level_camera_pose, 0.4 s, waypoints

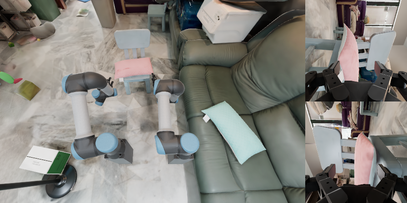R -5 1126 938, -34 1 94, 2 100 0, 81. L -446 1152 908, 31 -8 95, -3 -100 -7, 68. Camera 1494, 0 87 49, 100 0 0
R499781484466501594502600500081 L388788477531492595497400493068

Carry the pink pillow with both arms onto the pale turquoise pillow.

R498791489466500594501600500065 L391796483531492595497400493077
